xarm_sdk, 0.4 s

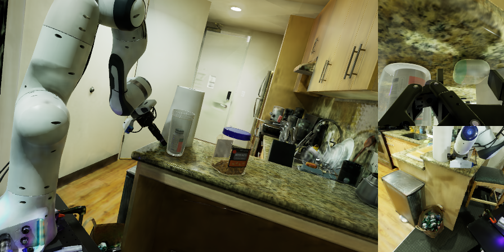R 573 182 23, 65 -35 -67, 47 88 -1, 62. Camera -200 -668 344, 72 67 -19, 69 -69 22
arm.set_servo_cartesian([573.4, 181.8, 22.9, -179.3, 47.6, 152.2])
arm.set_gripper_position(594)

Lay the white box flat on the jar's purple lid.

arm.set_servo_cartesian([585.1, 180.1, 16.4, -180.0, 48.0, 152.0])
arm.set_gripper_position(588)
